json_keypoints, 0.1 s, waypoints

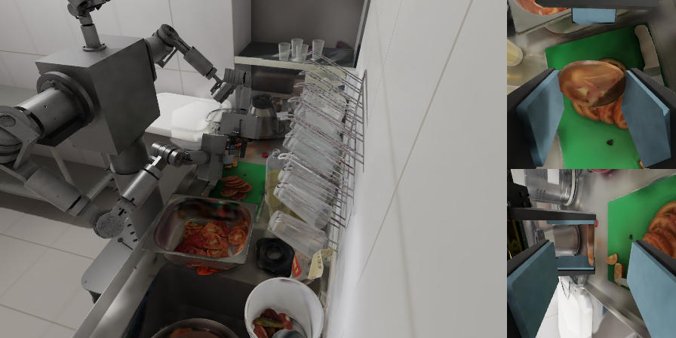R 394 60 219, 24 83 -51, -1 -52 -85, 45. L 407 109 200, 0 -52 -85, -97 19 -12, 39. Camera 726 -793 888, -21 75 -63, 96 27 0
{"right": {"points": [364.5, -39.7, 279.4, 394.0, 76.5, 246.4, 393.6, 42.5, 190.7]}, "left": {"points": [407.1, 171.7, 302.3, 378.1, 114.5, 196.7, 435.5, 103.2, 203.5]}}

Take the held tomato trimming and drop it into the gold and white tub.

{"right": {"points": [363.9, -39.0, 279.9, 393.3, 77.2, 246.8, 393.0, 42.8, 190.8]}, "left": {"points": [407.1, 171.8, 302.9, 383.6, 113.1, 198.1, 429.9, 104.5, 203.3]}}
